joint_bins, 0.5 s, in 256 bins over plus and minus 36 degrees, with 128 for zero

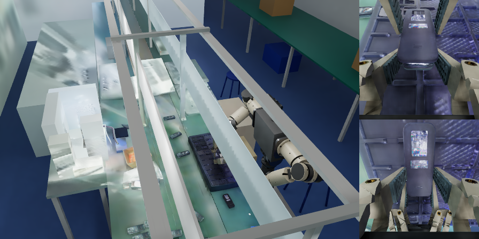R joints 161 -108 38 79 52 -123 -14, 349 -159 117, 0 4 -100, -100 -1 0, 41. L joints -117 -122 147 -75 -22 72 25, 350 -126 86, 0 -71 -71, -100 -1 1, 45. Camera 1052 1438 1777, -19 -77 -60, -97 24 0

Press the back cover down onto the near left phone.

132 119 121 116 127 131 130 55 128 128 128 128 128 128 128 110
